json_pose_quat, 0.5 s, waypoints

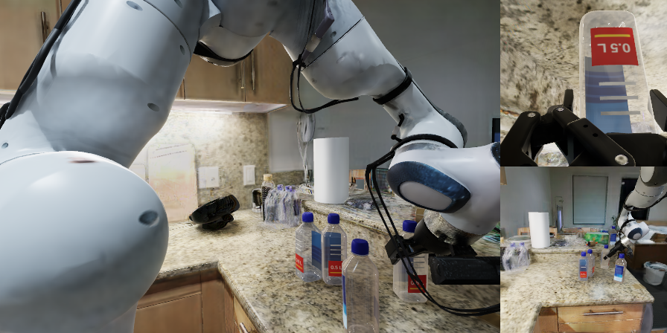R 616 -219 88, 59 37 -71, -53 85 0, 76. Camera -73 -259 358, 81 58 -6, 58 -81 -3
{"arm": {"position": [0.616, -0.219, 0.088], "rotation": [0.363, -0.254, 0.890, 0.106], "gripper": 0.076}}

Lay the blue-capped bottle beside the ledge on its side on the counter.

{"arm": {"position": [0.618, -0.220, 0.087], "rotation": [0.362, -0.254, 0.891, 0.100], "gripper": 0.018}}
